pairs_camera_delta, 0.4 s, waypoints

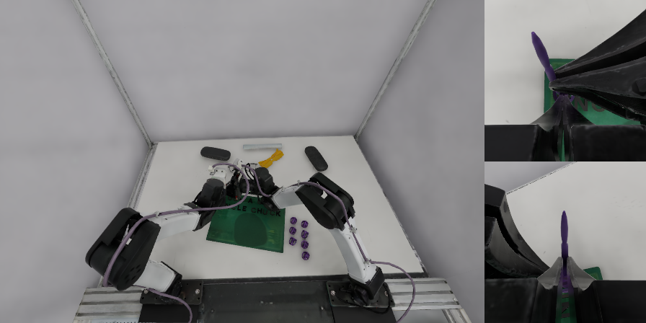R -85 116 874, -96 -11 24, 26 -54 80, 6. L -88 148 876, 15 -23 96, 99 9 -13, 1. Camera 825, -3 -65 -76

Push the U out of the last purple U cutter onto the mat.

R: position x=-1 y=-24 z=-16 rotation rx=+2.0 ry=-1.5 rz=+0.7 grip=-6 | L: position x=-2 y=+7 z=-2 rotation rx=-2.1 ry=-0.4 rz=+1.0 grip=-1
